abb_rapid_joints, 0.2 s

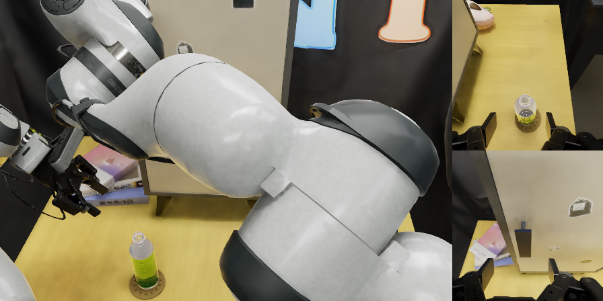R joints -49 -36 92 -103 5 134 49, 459 196 597, 68 1 -73, 2 -100 0, 72. L joints -38 -28 57 -164 -23 137 119, 334 279 324, 3 -64 -77, -100 -4 0, 65. Camera -333 -71 1080, 75 7 -65, 9 -100 0
T_ROB_R: MoveAbsJ [-49.2,-35.7,91.8,-103.3,5.4,134.2,48.8], vmax, fine, tool0;
T_ROB_R: g_MoveTo 72.2;
T_ROB_L: MoveAbsJ [-38.2,-28.1,56.6,-164.1,-22.7,137.4,119.3], vmax, fine, tool0;
T_ROB_L: g_MoveTo 64.8;

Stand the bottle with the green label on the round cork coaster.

Stop;
